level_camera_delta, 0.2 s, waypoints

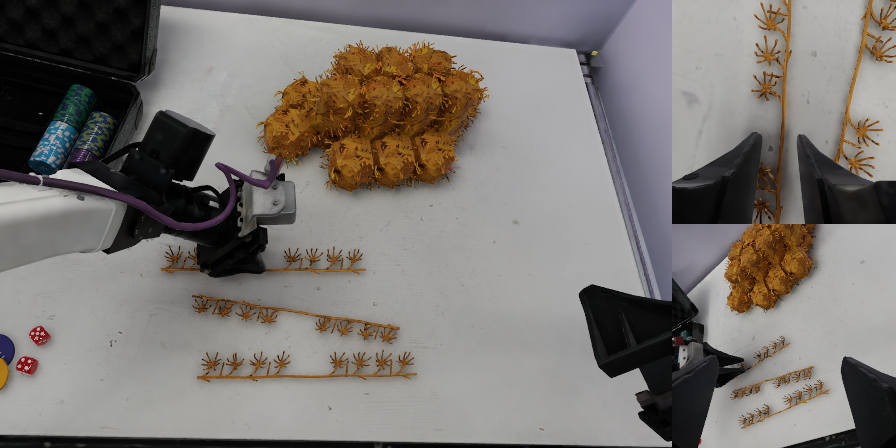R 291 407 146, 5 31 95, 77 59 -23, 91. L -10 672 314, 80 60 6, 11 -5 -99, 29. Camera 717, 11 87 48, 99 -13 0

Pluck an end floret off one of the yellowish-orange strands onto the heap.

L511492501504506495499
